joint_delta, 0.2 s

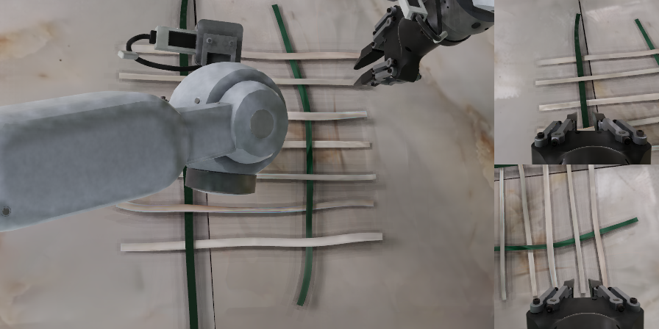R joints 37 62 -113 81 66 -23 -31, 495 -169 42, 3 17 -99, 99 -16 1, 23. L joints -5 -56 71 -103 -127 15 -65, 445 62 44, 33 -5 -94, -15 -99 0, 24. Camera 168 191 872, 25 -22 -94, -12 -97 20

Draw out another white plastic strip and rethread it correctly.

R497469528551568446585501 L475520515506528586557501
